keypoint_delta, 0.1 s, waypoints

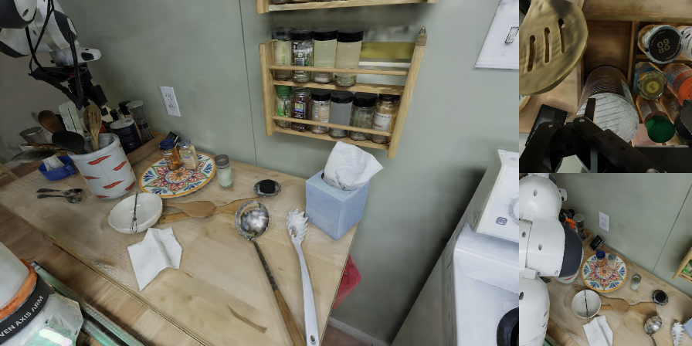R -604 318 856, 2 100 1, -89 1 45, 81. Camera 525, -5 59 81, 100 8 0

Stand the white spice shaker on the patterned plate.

R441524513493501502502500500
